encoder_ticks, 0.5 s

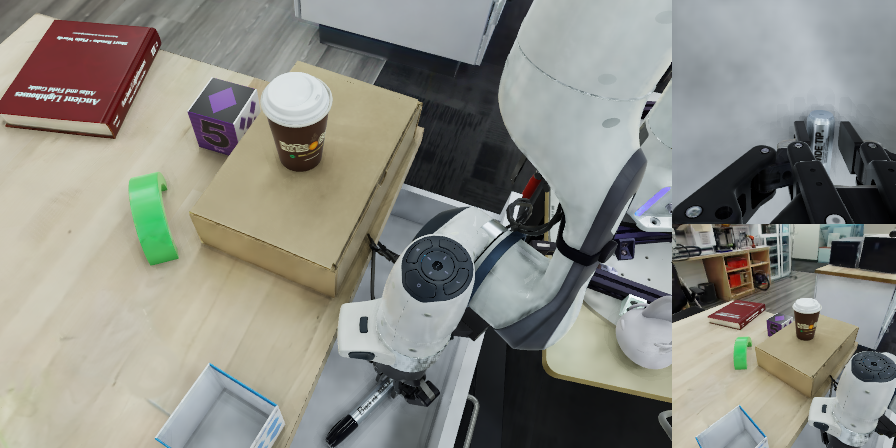R joints 41 37 4 -130 -13 172 2, 354 384 -140, 4 5 -100, -82 58 0, 28. Camera 387 614 647, 11 -53 -84, -98 -21 0
2512,2472,2096,565,1901,4008,2070,28

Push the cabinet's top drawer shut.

2495,2411,2114,539,1905,3972,2065,34
